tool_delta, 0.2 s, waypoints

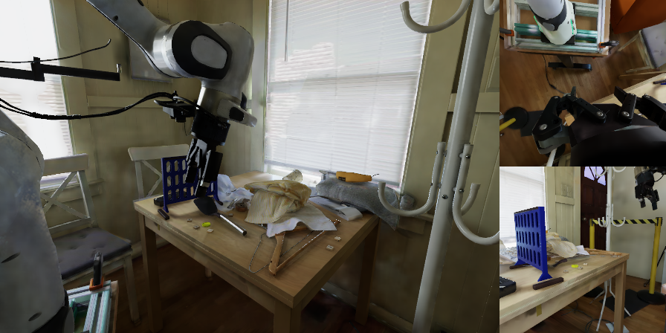R -124 175 521, -29 95 -8, -45 -7 89, 88. Camera 443, 0 23 97, 100 -1 0

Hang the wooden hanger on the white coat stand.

R494502500499500503495
